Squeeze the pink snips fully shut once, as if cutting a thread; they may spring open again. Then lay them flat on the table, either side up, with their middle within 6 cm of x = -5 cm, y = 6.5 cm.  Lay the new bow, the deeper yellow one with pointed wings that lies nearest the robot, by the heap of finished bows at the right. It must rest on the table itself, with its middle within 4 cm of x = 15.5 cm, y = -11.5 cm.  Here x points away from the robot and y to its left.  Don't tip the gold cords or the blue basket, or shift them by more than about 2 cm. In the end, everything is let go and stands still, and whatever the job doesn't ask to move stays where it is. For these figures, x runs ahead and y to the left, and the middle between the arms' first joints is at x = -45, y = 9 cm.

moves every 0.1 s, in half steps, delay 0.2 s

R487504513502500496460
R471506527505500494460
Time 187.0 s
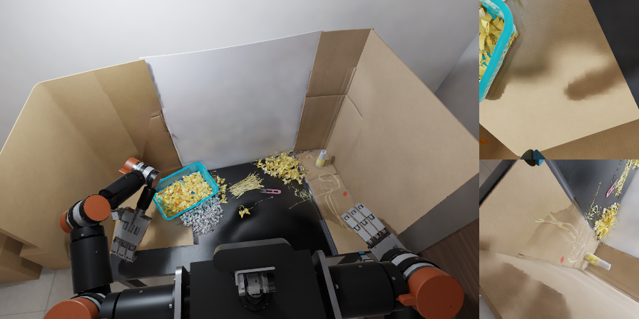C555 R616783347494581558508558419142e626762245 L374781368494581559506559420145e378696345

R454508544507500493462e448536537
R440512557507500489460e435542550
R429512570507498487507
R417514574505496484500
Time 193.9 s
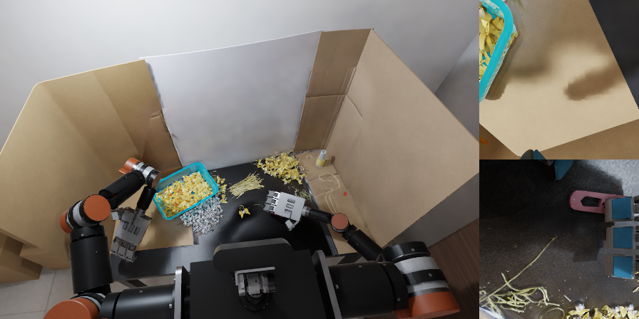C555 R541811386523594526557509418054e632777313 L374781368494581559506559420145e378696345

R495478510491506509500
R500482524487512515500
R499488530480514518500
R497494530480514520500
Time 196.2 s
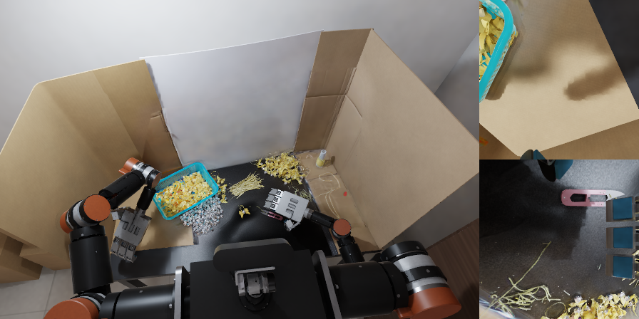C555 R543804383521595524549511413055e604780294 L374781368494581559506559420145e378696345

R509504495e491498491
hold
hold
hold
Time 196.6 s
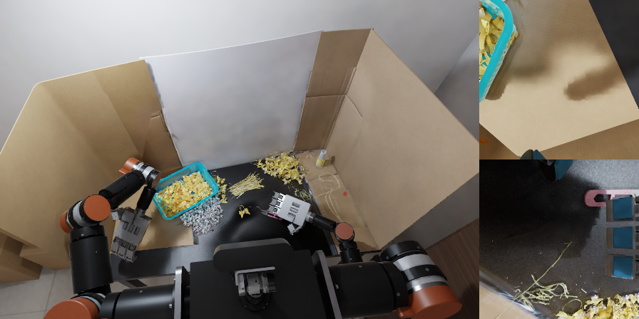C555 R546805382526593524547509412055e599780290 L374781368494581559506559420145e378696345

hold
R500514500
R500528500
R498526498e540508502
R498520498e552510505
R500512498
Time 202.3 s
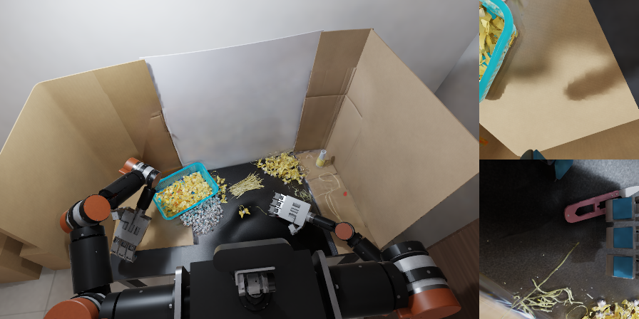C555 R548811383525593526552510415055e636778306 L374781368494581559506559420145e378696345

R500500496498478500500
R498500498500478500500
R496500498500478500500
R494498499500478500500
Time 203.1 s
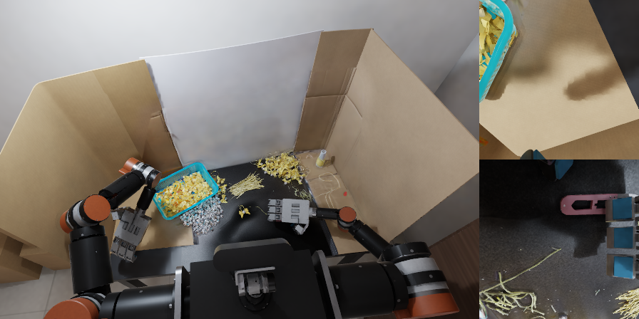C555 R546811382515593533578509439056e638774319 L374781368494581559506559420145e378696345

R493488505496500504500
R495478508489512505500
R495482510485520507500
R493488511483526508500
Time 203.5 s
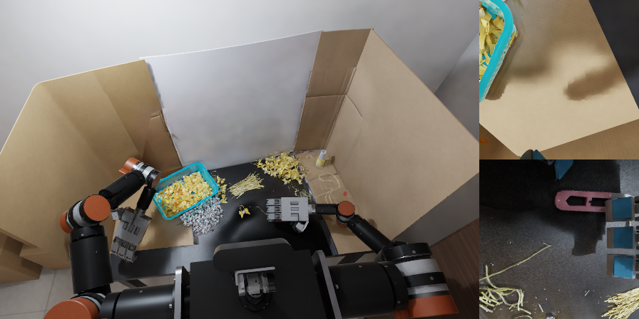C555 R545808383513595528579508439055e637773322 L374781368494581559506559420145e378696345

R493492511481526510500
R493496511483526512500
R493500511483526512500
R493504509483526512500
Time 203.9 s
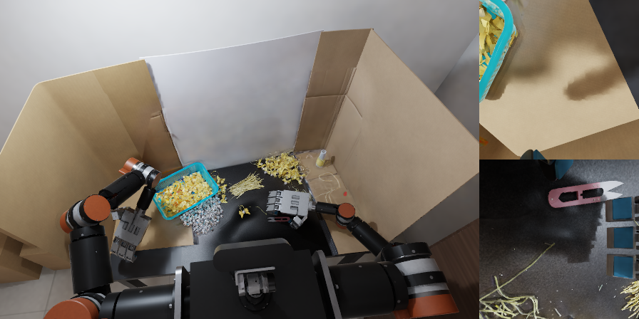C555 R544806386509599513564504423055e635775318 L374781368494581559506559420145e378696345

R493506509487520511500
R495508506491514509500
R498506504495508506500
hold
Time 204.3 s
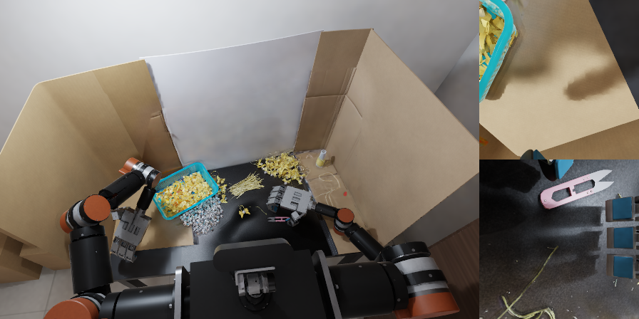C555 R542808388502600502551500414055e632777314 L374781368494581559506559420145e378696345

hold
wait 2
R496498498e495502493
R484494495502508502500e473512471
R476490494503518506500e443520440
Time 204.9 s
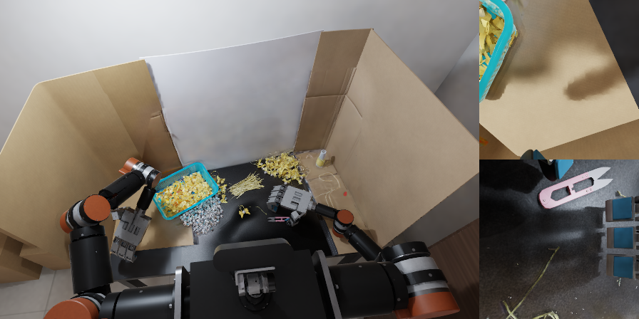C555 R542808388501600501551500414055e628778310 L374781368494581559506559420145e378696345

R480492494503526506500e423520420
R494496497502534504500e412512409
R512504499498538502500e406502409
R528512499494538497500e413492417
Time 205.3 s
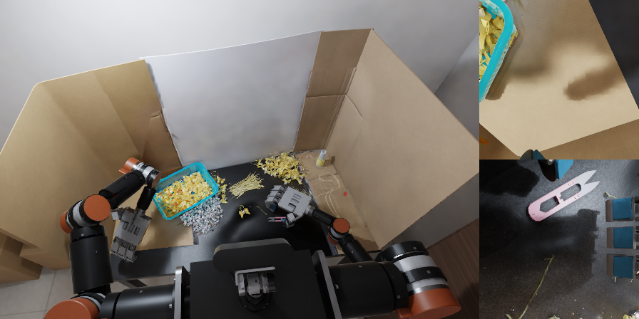C555 R539806387499600504533504406055e615781297 L374781368494581559506559420145e378696345

R532516497494532495500e432486437
R524512496496520498500e457488462
R508506497498506500500e485496487
hold
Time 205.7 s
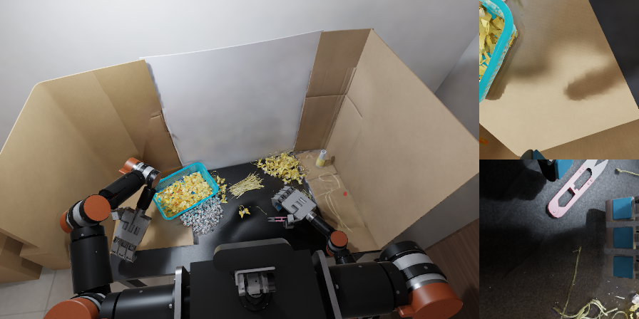C555 R545809386502600501511500401055e601780284 L374781368494581559506559420145e378696345

hold
hold
hold
R500512500500500500472
R500526500500500500471
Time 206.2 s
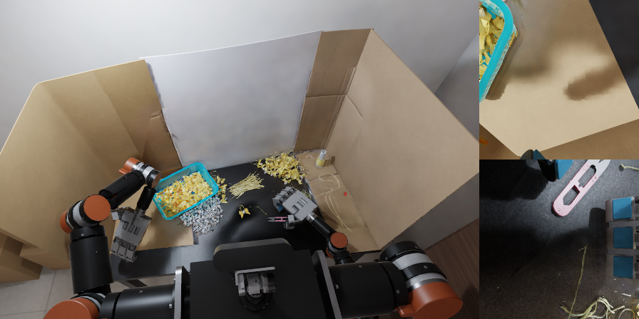C555 R545809386502600501511500401055e601780283 L374781368494581559506559420145e378696345

R498526498498500500507e540508506
R498518498e545510508
R500510498
hold
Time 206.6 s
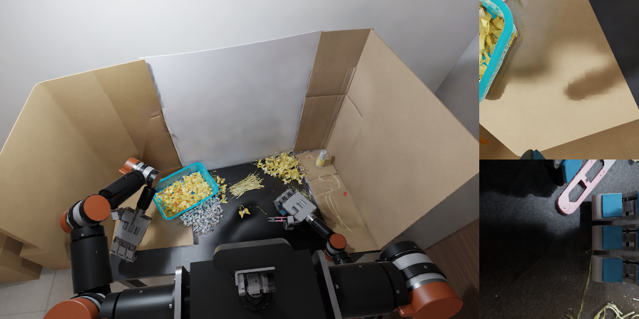C555 R545814386502600500510500401026e604780283 L374781368494581559506559420145e378696345

hold
hold
R500502500
R500504500
R500506500
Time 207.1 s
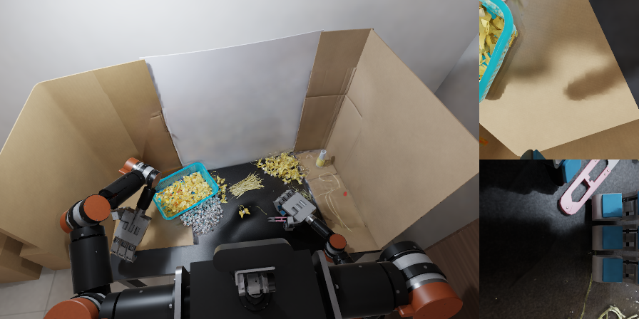C555 R545814386502600500511500401026e606781283 L374781368494581559506559420145e378696345

R500500500
R500500500
R500500502
R500498502
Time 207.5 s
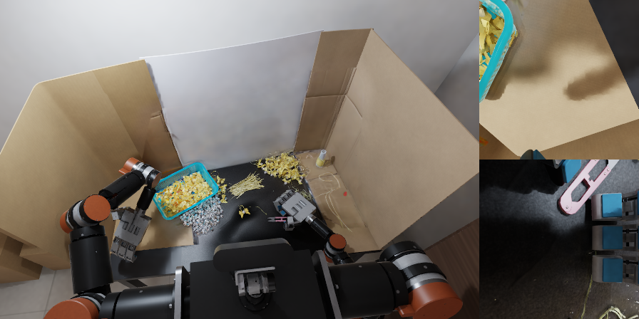C555 R545815386502600500511500401025e606781284 L374781368494581559506559420145e378696345

hold
hold
hold
hold
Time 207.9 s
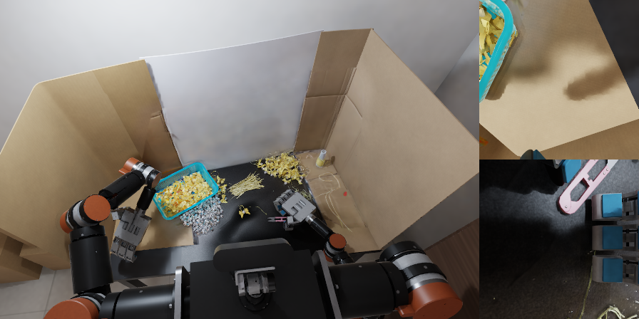C555 R545814387502600500511500401026e607781284 L374781368494581559506559420145e378696345

R500502498500500502493
R500504498500500502493
R500504498e524504502
R500504498500500502500e530504503
R500506498
R500504498
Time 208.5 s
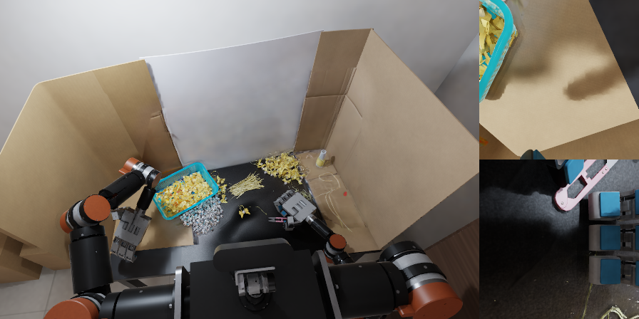C555 R545815387501600500511500401018e608781284 L374781368494581559506559420145e378696345

hold
hold
hold
R500504500498500500490
R500506500494500499490
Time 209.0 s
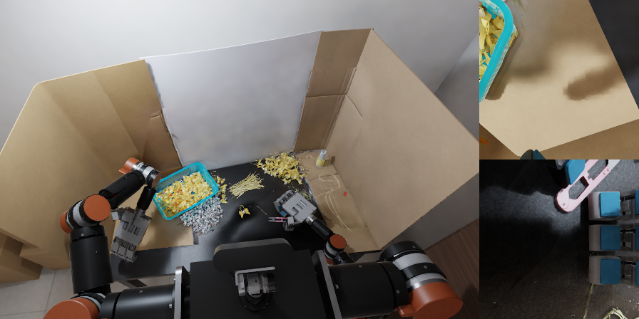C555 R545815386500600500511500401017e610781285 L374781368494581559506559420145e378696345

R502504500
R504502500e531502511
Re525502508
hold
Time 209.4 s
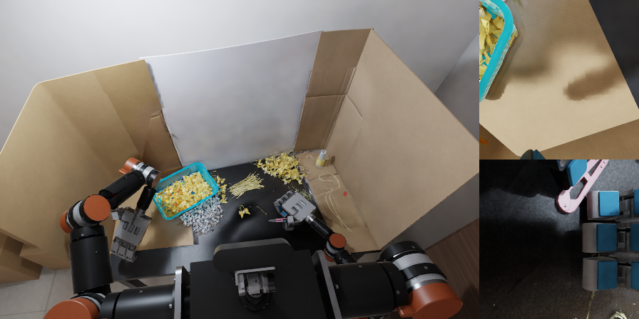C555 R545816386500600497510497401009e613782286 L374781368494581559506559420145e378696345

hold
hold
R500490500502498500521
R500478500504494498521
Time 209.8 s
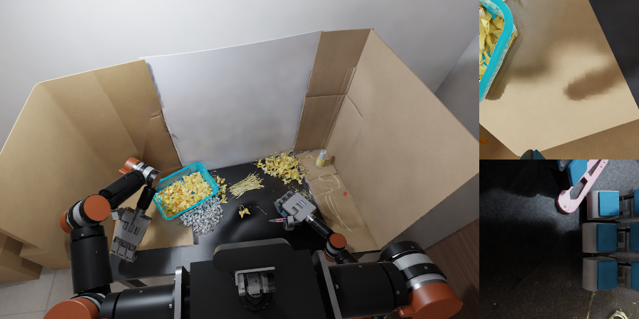C555 R545816386500600497511497401009e617782288 L374781368494581559506559420145e378696345

R502474500504492496510e557498534
R502476500504492496500e544498528
R502488502504496498500
hold
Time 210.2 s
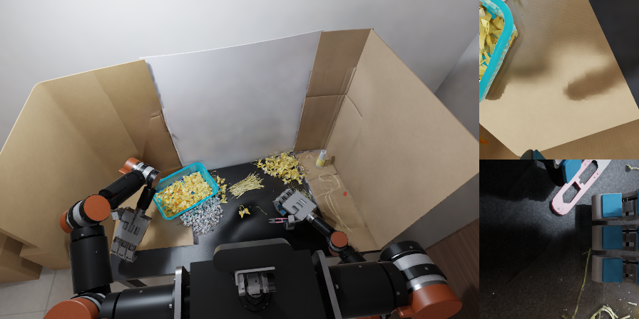C555 R545810386501600500515499401025e623782292 L374781368494581559506559420145e378696345

hold
hold
hold
R502500500e498500500
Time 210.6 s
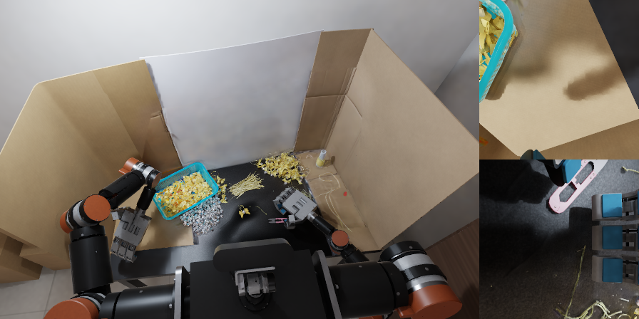C555 R545810386501600501516500401025e624781293 L374781368494581559506559420145e378696345

R502496502502496496500e494500499
R504492504505492494500e488500503
R507486509509490495500e484500502
R507484507509488493500e478500502
R510484505509486491500e473500506
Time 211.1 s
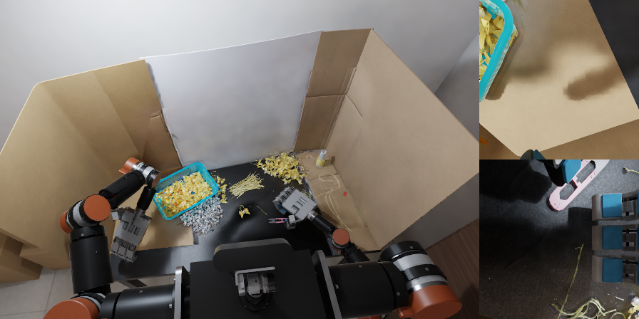C555 R546809387505600505521503402025e622781293 L374781368494581559506559420145e378696345

R514484505511482489500e471500505
R514486501509482489500e467498507
R518488500509482489500e465498505
R521490494511480487500e463496505
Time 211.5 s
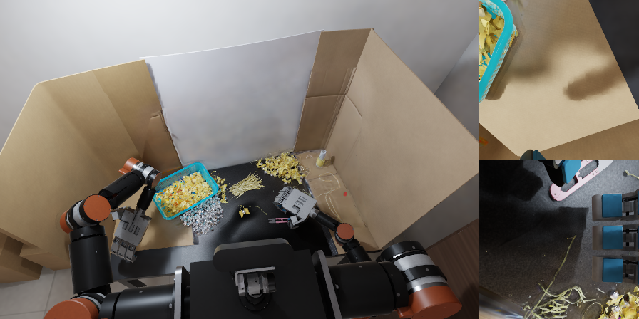C555 R548806387512598513535508407026e616781294 L374781368494581559506559420145e378696345

R519492488509482489500e464496503
R517494486507482491500e465496505
R518496484507482491500e467494507
R516496481505484492500e469494505
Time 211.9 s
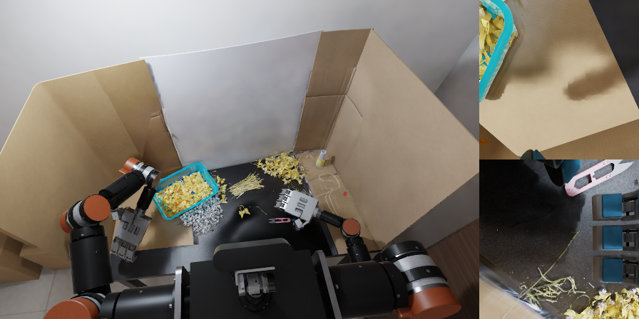C555 R552804384519596522550510414026e608781295 L374781368494581559506559420145e378696345

R514498481503488492500e476494504
R512500483503490494500e480496502
R507500487502490496500e484496502
R505498492e490498503
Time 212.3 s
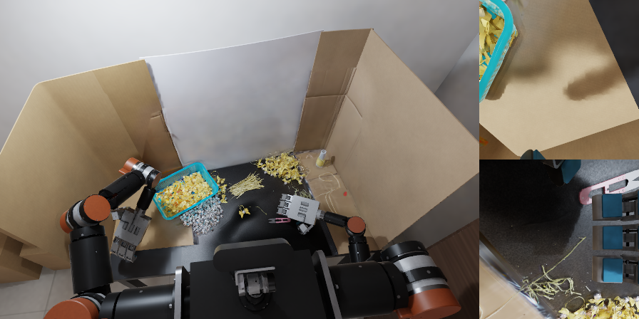C555 R555804380522594527560509420026e603780296 L374781368494581559506559420145e378696345

Re496500500
hold
hold
hold
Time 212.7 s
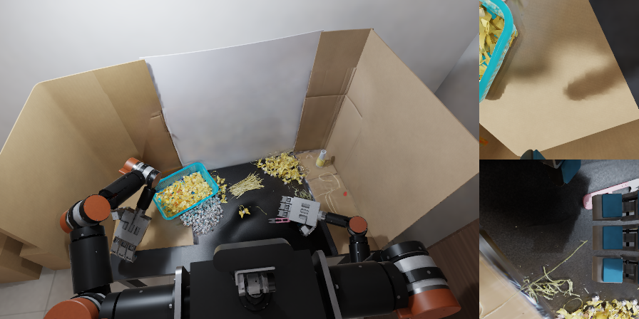C555 R556804379522593528561509422026e601779296 L374781368494581559506559420145e378696345

hold
R500516502500500500529
R500532502500500500530
R500530500500500500513e537508491
R500524498e549508493
R500516496
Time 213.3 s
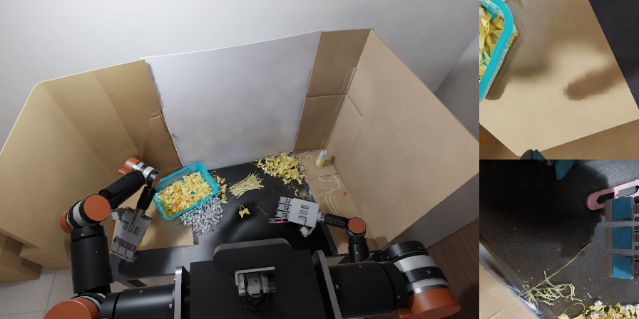C555 R556809380522593528561510421054e603780295 L374781368494581559506559420145e378696345

R500504498
hold
hold
R484502495498498500500
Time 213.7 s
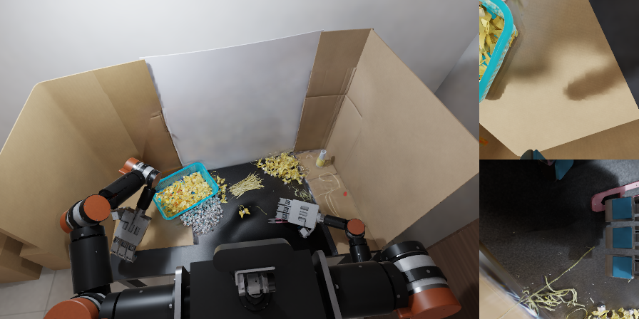C555 R556810379522593528561509422054e607780294 L374781368494581559506559420145e378696345

R471502489498494500500
R457500486500492500500e520504506
R449500485500490500500e527504509
R445502483500488500500
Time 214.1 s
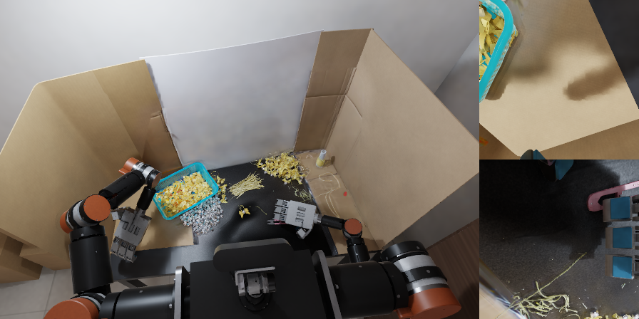C555 R550810378521594528564509423053e607780295 L374781368494581559506559420145e378696345

R445502487500490500500
R443500489500490500500e510502523
R443498491500490500500e519502530
R445500491500488500500
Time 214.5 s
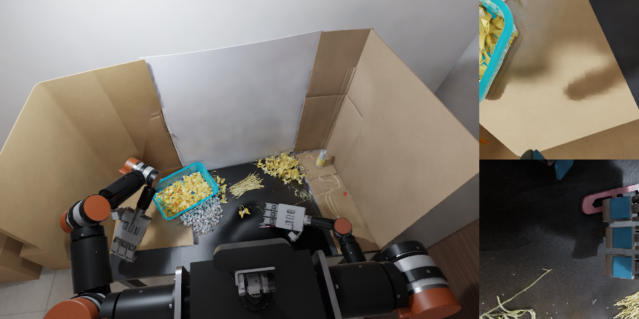C555 R538811375519594530570509429053e607781298 L374781368494581559506559420145e378696345

R444500493500490500500
R444500495500492500500e501498530
R444500495e509498533
R458500494
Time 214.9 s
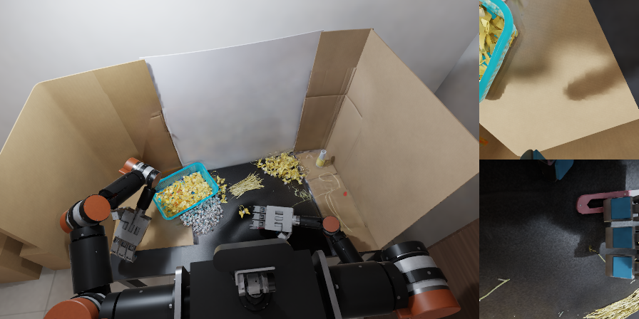C555 R525811373516594531574509434054e607780303 L374781368494581559506559420145e378696345

R466500495
R476486502496498504500e511496529
R485472507489500507500e524492544
R485474513483502508500
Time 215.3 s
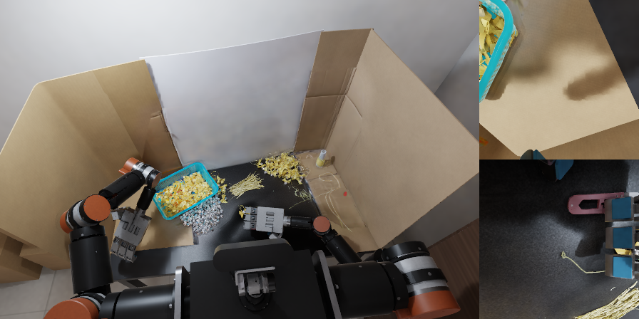C555 R517809372515595529575509435054e607780309 L374781368494581559506559420145e378696345

R476476516477502512500
R474480518475500514500e495484550
R474484518475500514500e501482550
R483494514479500508500
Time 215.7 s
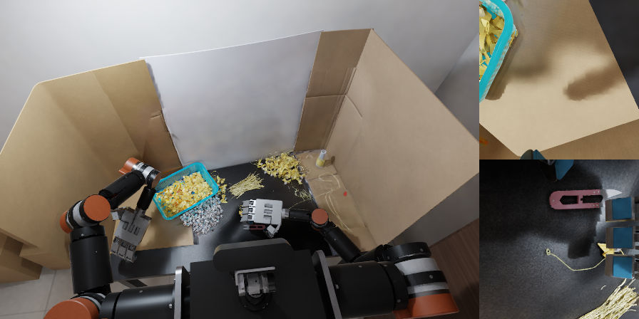C555 R513804375506599513574504433054e607777317 L374781368494581559506559420145e378696345

R487498511485500507500
R493498505494500503500
Re507498507
Re510500505
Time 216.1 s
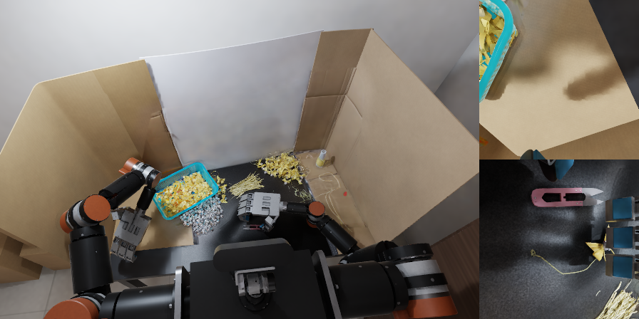C555 R510803377501600501574500433054e606775323 L374781368494581559506559420145e378696345

hold
hold
hold
R519502508506506499500
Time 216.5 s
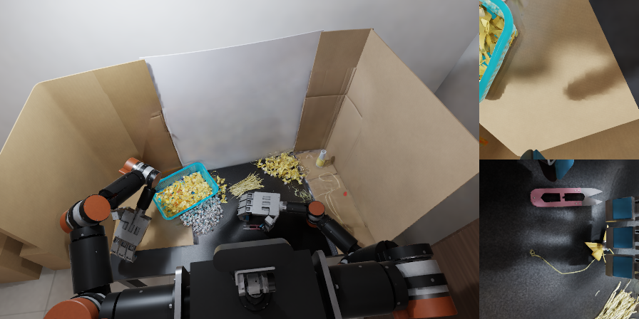C555 R510803377501600501574500433054e608775323 L374781368494581559506559420145e378696345

R538504518510512497500
R562508526515518493500
R581510532521522492500e562516464
R576520529519518492500e554512463
R568530525517516492500
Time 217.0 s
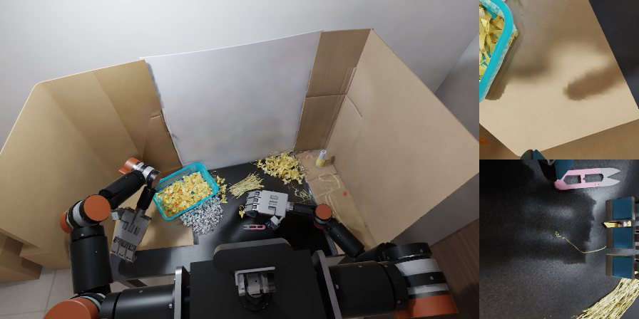C555 R523804383506599513564506424054e614777317 L374781368494581559506559420145e378696345

R535534513509510495500
R506536499
R500520498
R500504498
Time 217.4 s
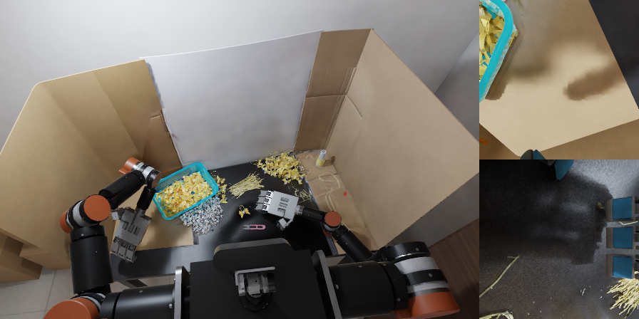C555 R531811387512597520559510420054e619779311 L374781368494581559506559420145e378696345

hold
hold
R500502500
R500504500
R500504500
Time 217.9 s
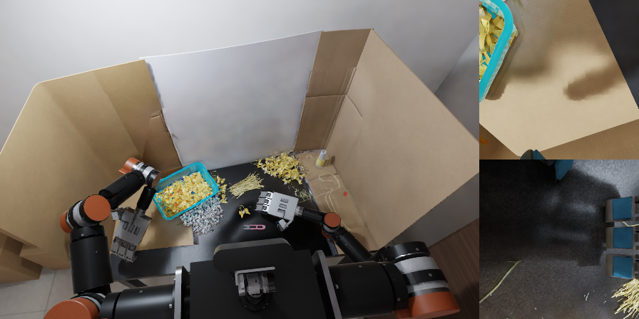C555 R531812386512597520559509420054e618780310 L374781368494581559506559420145e378696345

R500500500
hold
R500500502
hold
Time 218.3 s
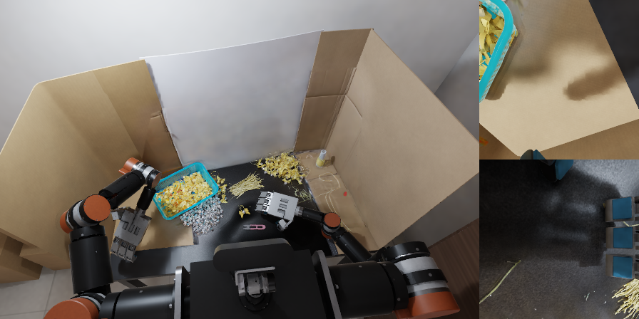C555 R531812386512597520559509420054e618780310 L374781368494581559506559420145e378696345

hold
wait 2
R509500513
R518500526500502500500
R521500534500504500500
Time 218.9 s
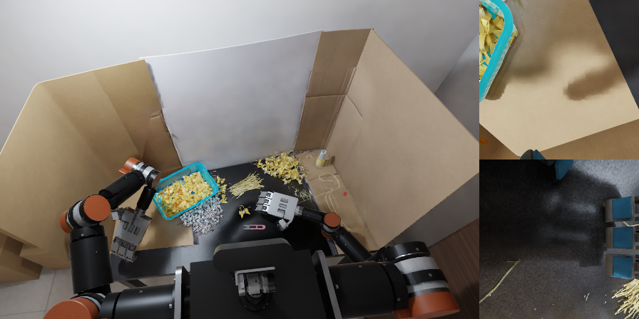C555 R532812388512597520559509420054e618779312 L374781368494581559506559420145e378696345

R521500536500504500500
R518500540500504500500
R516500540500504500500
R500500500500500500500
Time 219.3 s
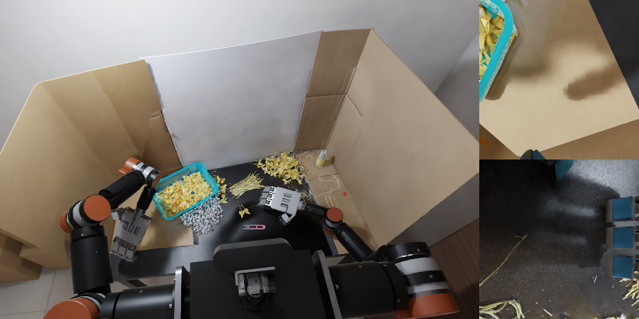C555 R536812395512597519557509418054e618778314 L374781368494581559506559420145e378696345

R500500500
R497496494
hold
hold
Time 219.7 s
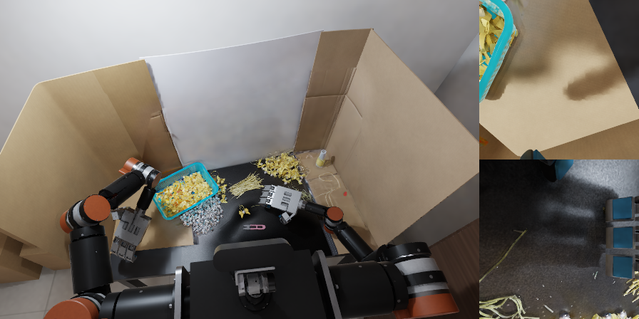C555 R535812394512597519557509418054e618778315 L374781368494581559506559420145e378696345

hold
hold
hold
hold
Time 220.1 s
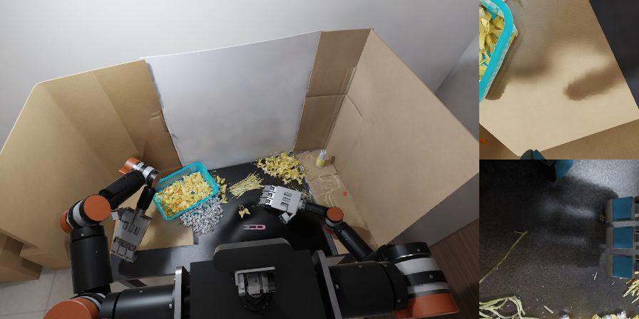C555 R535812394512597519557509418054e618778315 L374781368494581559506559420145e378696345

hold
hold
hold
hold
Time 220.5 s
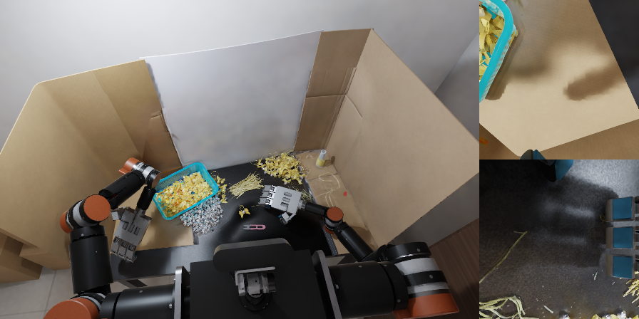C555 R535812394512597519557509418054e618778315 L374781368494581559506559420145e378696345

hold
hold
hold
hold
hold
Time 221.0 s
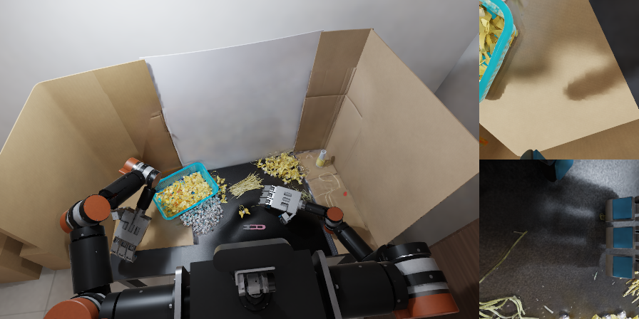C555 R535812394512597519557509418054e618778315 L374781368494581559506559420145e378696345

hold
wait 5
R503500510
R506502521
R506500525500502500500
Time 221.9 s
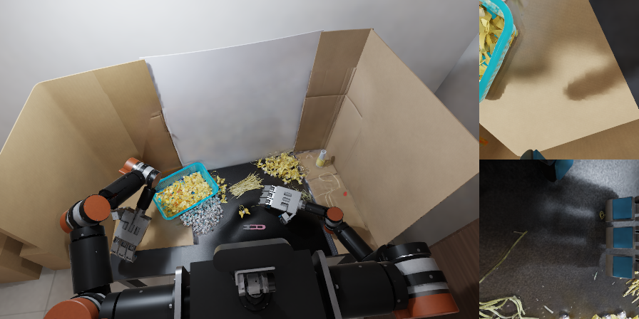C555 R536812395512597519557509418054e618778316 L374781368494581559506559420145e378696345

R506500527
R507500527
R508498525500502500500
R508498525
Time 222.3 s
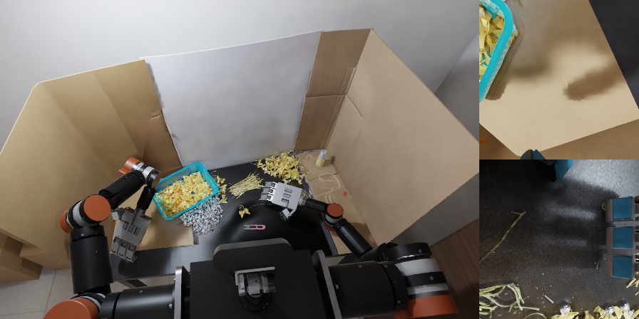C555 R537812400512597519556509418054e617777319 L374781368494581559506559420145e378696345

R506500525
R501480510
R494462495e527496507
R491464485e528498503
